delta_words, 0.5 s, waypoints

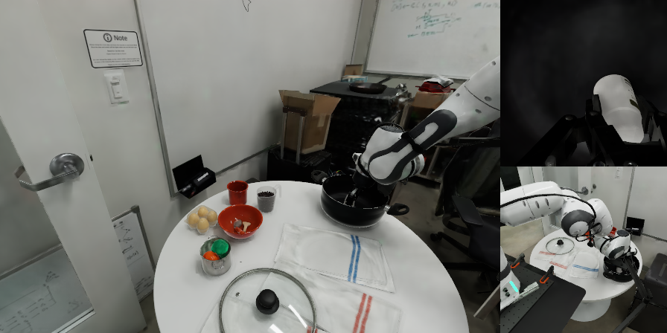R 402 585 798, -16 98 14, -67 0 -74, 39. Camera 624, 0 46 89, 100 0 0

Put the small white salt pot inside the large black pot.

R right 3 up 41 near 3 tipaway 0 open 33
